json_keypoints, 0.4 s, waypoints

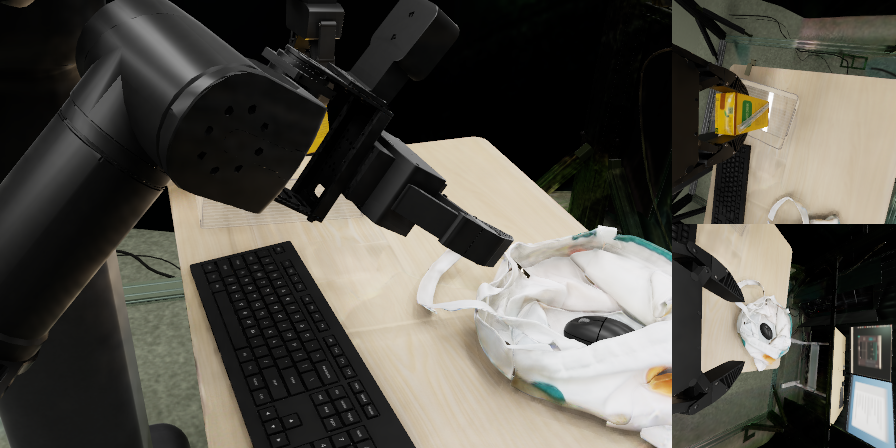R 367 -215 229, 79 15 -59, 17 -99 -3, 94. L 330 282 173, -11 -1 -99, 17 -99 0, 61. Camera 102 -702 553, 23 83 -51, 96 -27 0
{"right": {"points": [271.3, -233.3, 300.0, 357.2, -158.7, 231.2, 376.2, -271.5, 227.7]}, "left": {"points": [342.7, 283.3, 292.5, 336.6, 241.8, 173.1, 323.1, 321.3, 173.4]}}

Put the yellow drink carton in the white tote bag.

{"left": {"points": [366.8, 198.8, 294.5, 379.4, 171.0, 176.7, 386.6, 210.1, 175.0]}}
